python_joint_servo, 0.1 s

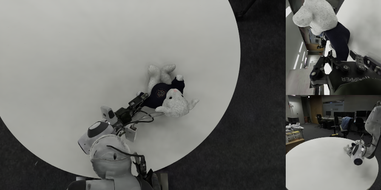R joints -24 40 21 -132 -132 103 63, 562 -184 58, 58 -76 -29, -32 12 -94, 72. Camera 419 -162 1243, 13 0 -99, -4 -100 0
arm.servo_j([-0.418, 0.695, 0.367, -2.313, -2.299, 1.805, 1.104])
arm.gripper.move(0.072)

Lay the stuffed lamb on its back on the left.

arm.servo_j([-0.418, 0.684, 0.370, -2.321, -2.295, 1.804, 1.102])
